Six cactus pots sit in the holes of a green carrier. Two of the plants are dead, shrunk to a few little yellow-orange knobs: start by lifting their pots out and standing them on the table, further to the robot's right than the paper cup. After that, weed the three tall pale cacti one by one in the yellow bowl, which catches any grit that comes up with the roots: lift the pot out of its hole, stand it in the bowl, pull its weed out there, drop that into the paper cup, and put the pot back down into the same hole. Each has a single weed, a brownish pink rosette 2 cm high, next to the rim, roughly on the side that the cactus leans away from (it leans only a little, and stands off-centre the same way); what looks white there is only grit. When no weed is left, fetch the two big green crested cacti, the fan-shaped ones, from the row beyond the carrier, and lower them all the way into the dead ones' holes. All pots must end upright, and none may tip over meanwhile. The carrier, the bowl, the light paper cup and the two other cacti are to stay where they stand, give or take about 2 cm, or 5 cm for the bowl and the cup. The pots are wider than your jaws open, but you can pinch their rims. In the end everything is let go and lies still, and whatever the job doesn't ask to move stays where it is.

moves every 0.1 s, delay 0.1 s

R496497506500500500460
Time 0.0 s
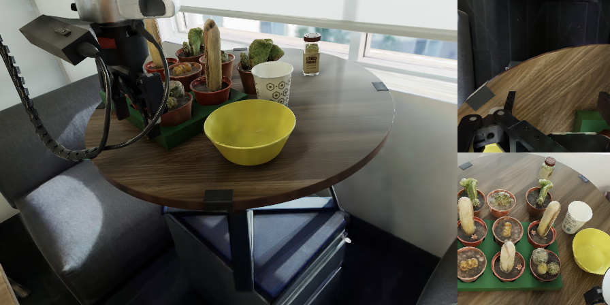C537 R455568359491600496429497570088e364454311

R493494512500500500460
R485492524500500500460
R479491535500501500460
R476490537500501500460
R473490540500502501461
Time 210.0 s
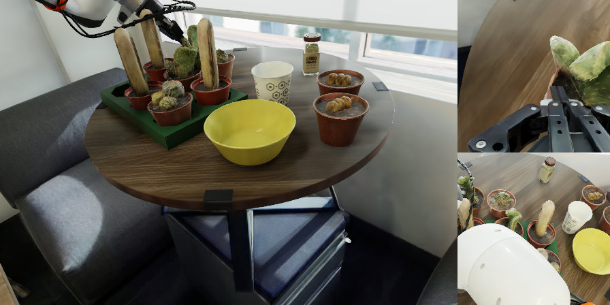C537 R459577500560579512546478414003e390502380

R488470507
R479467511
R468463517
R460460521498499502497
R451459522498499503497
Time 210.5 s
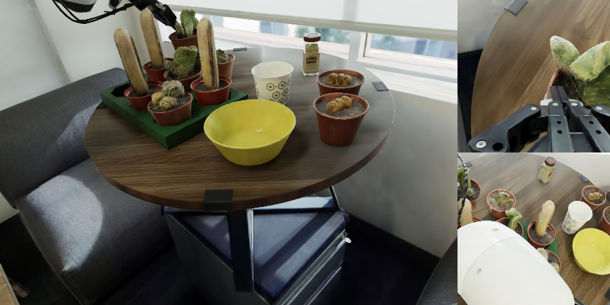C537 R454565502561578512545478413003e387499379

R445458521498499503497
R445466515498498503497
R448473508498498503497
R452480503499498503497
R468489500499499503497
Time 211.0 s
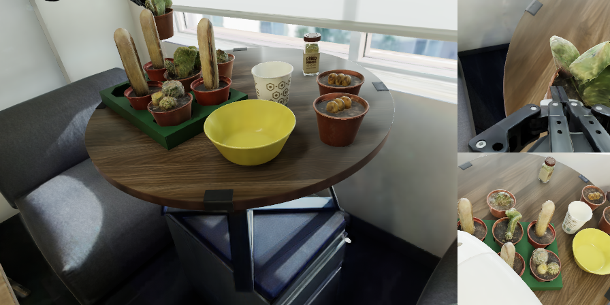C537 R435551508561578512545477414003e378496381

R469495492
R465499484
R458500478
R465500481
R467503474
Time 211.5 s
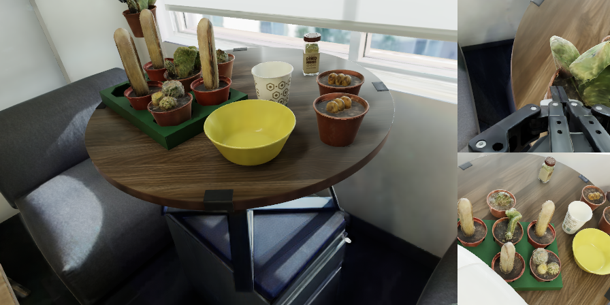C537 R424547505561579512546477414003e375490378

R469507467
R469511461
R476509469
R482511465
R487513462501499503497
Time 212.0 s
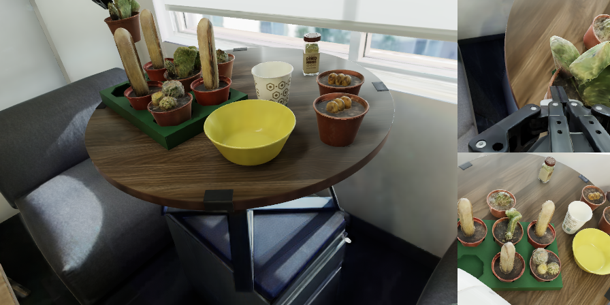C537 R414549495561578510545476414003e372479370

R489516456501499503497
R490513466501499503497
R493513465501499503497
R496513464502499503497
R498516460502499503497
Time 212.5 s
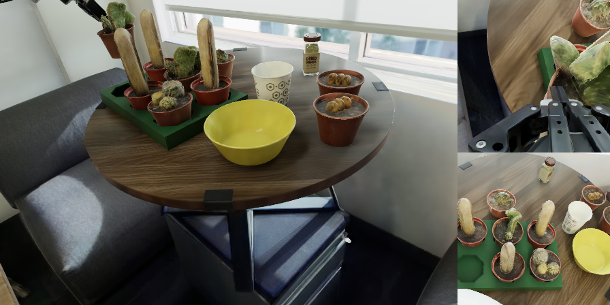C537 R412555482561578509545475414003e371470361

R499511470502499503497
R501510472502499502497
R501508477502498502497
R502508479503498502497
R503507483503498501497
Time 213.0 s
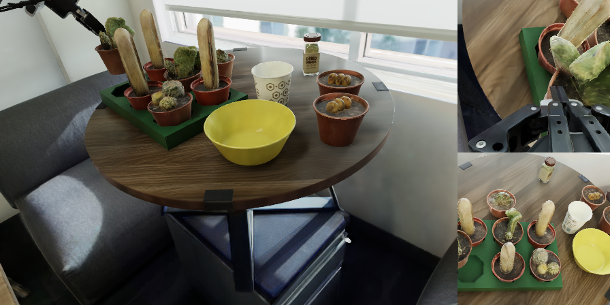C537 R413561468560580508545475414003e370465352

R503505487503498501497
R502500495503498500497
R501499499503498500497
R501499502503498500497
R501499504503498500497
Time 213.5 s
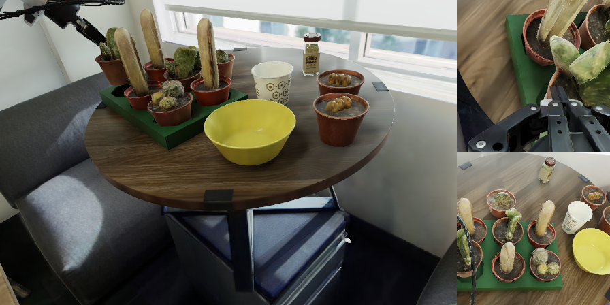C537 R415565461560580508544476414003e369462348

R502500505503498500497
R502500505503498501497
R502500505503498501497
R502498507503498501497
R501495509503498500497
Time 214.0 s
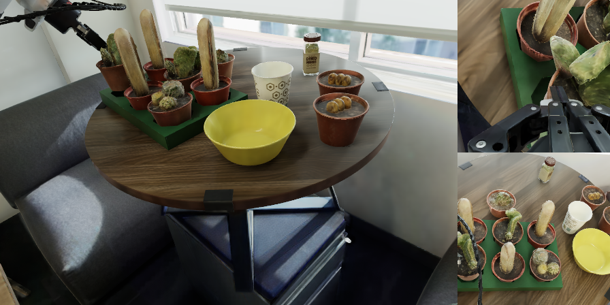C537 R415568458559580508544476414003e369462347

R500493511503498500497
R499492512503498500497
R499492513503498500497
R499493513503498500497
R500494511
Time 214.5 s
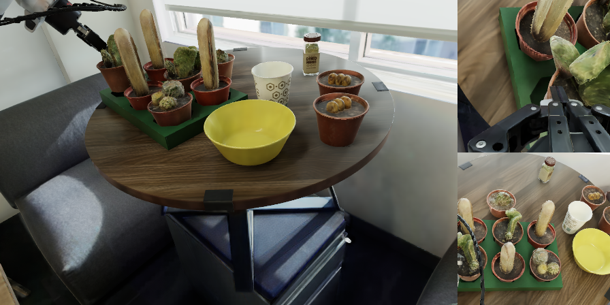C537 R415568458559580509545476414003e369462347

R501495509
R501497507
R501499505
R501501503
R500502502
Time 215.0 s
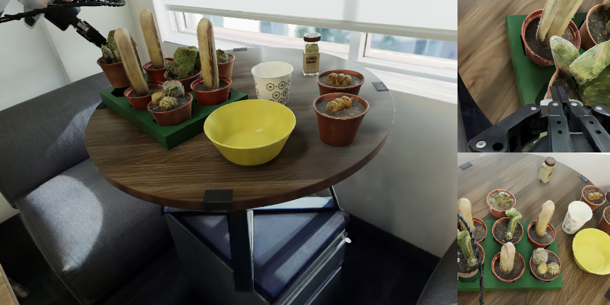C537 R415566460560580512546478414003e369462346

R500503501
R500503501
R500503501
R500502501
hold
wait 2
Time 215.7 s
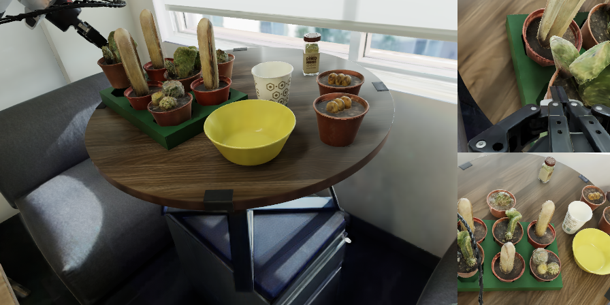C537 R415566460559580511546478414003e369462347

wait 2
R501507496
R502514493
R502520493
R501523493
R500521495
R499518496
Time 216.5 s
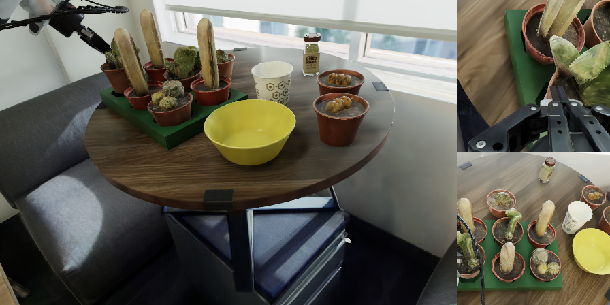C537 R416570460560579511546476415003e370463348

R499515497
R499512497
R499511496
R499511496
R499510496
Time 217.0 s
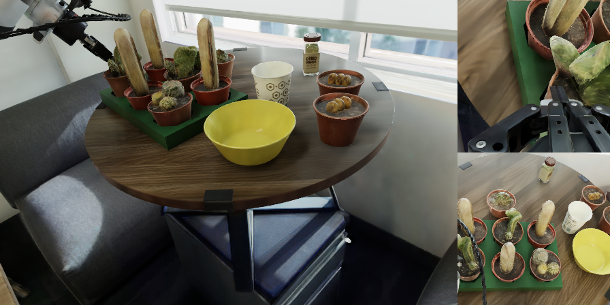C537 R416575460560580510546476415003e371464351

R499508496
R499506496
R499504496
R499502496
R499502496
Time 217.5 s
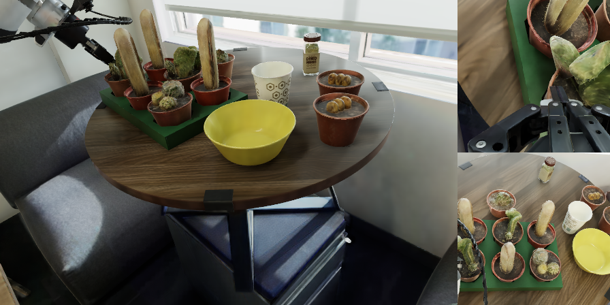C537 R416578460559580511546477414003e372465352

R499500497
R499499497
R498499497
R498499497
R498499497
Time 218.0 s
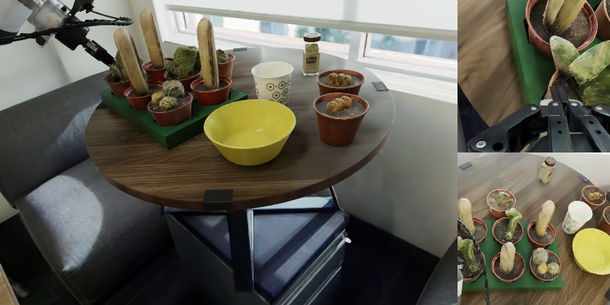C537 R416578459559580511546478414003e372465351

R499499498
hold
hold
hold
hold
R500500500499499500516
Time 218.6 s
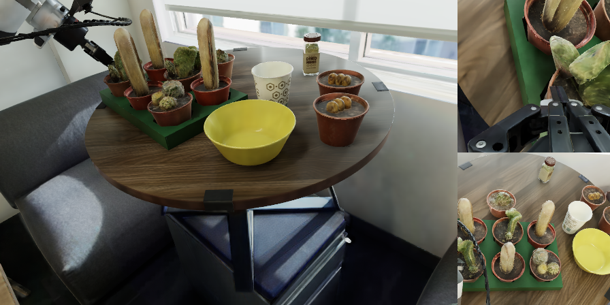C537 R416578459559580511546478414003e371464351

R500501500499499500516
R499501500499499500515
R499502500499499500506
R499503500
R499504500
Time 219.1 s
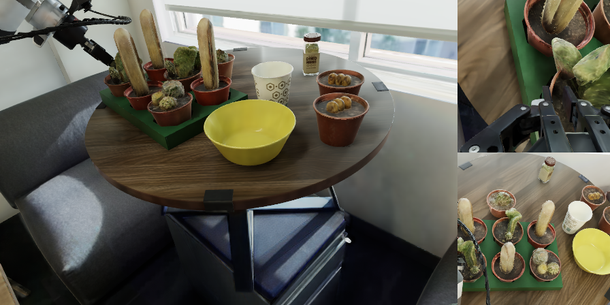C537 R416577459560579512546478414019e371464351

R500504499
R500504500
R500503500
R500503501
R500502501
R500502501
R500502502
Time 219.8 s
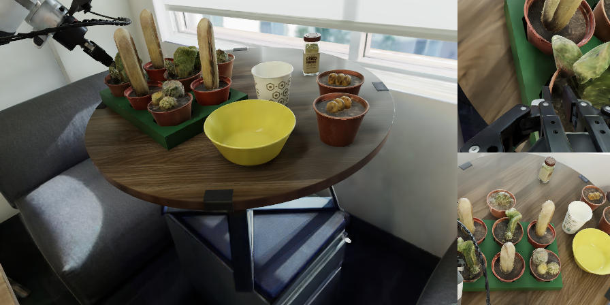C537 R416578458560580511546477414019e371464351

R500502502
R500502502
R500501502
hold
R501499502
R501499502
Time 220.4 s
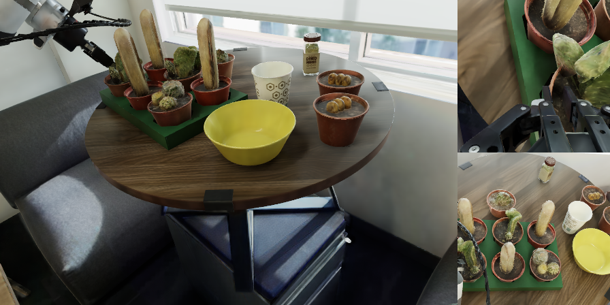C537 R416578459559580511547477414019e371464351

R501499502
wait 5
R497495499
R493490498
R485479497
R477469494
R467451489
R461436485
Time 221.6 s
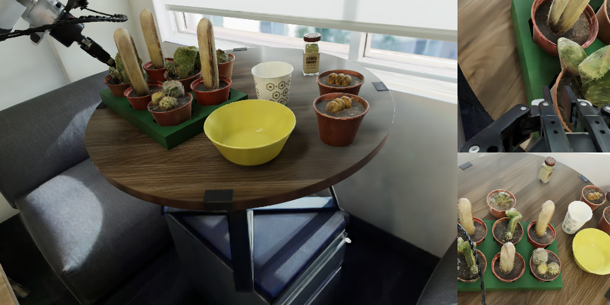C537 R414576460560579512547478415019e371464350

R459428483499502501540
R460427481499502501540
R466438481499501501540
R472451483499501501540
R482471485499501501540
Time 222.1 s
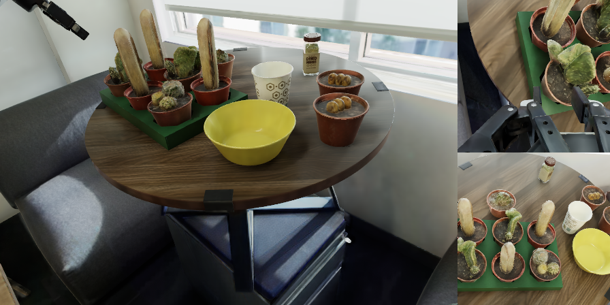C537 R399550459560579513547478415043e362458339

R490487488499501501540
R495497490498502502532
R497502490498502502524
R497502491498502502515
R496502492499501502507
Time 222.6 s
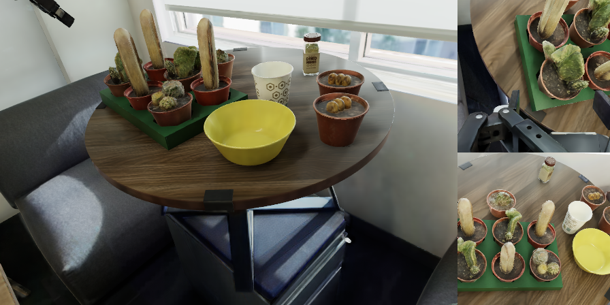C537 R397545457560579513547478414084e360457335

R497501493
R498500494
R499499495
R499498496
R500498497
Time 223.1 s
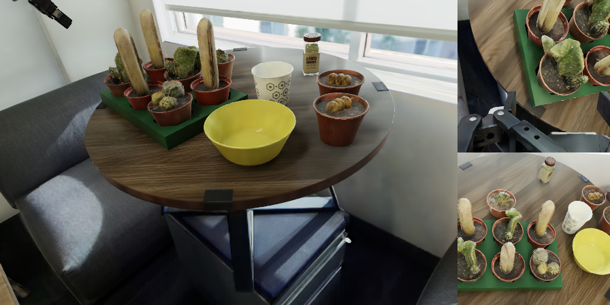C537 R396546456559580511547478414088e360457335

R500498498
hold
hold
hold
hold
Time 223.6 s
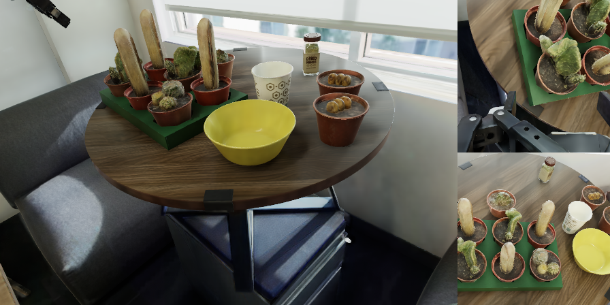C537 R396545455559580512547478414088e359456334

hold
hold
hold
hold
hold
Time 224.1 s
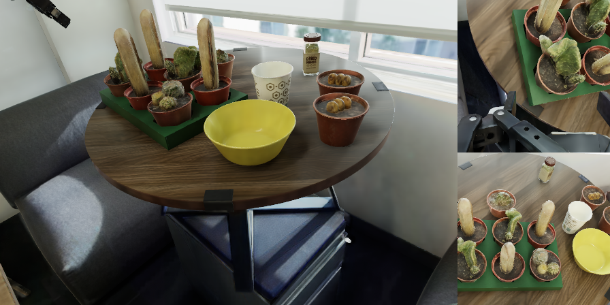C537 R396545455559580512546478414088e359456334

hold
hold
hold
hold
hold
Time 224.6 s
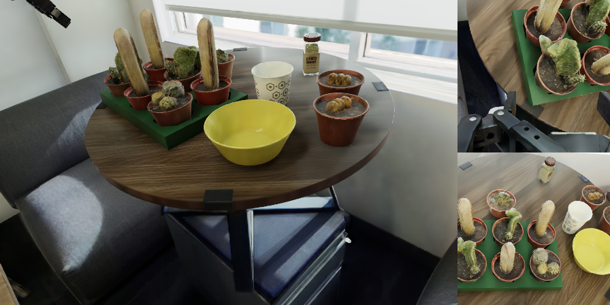C537 R396545455559580511546478414088e359456334

done
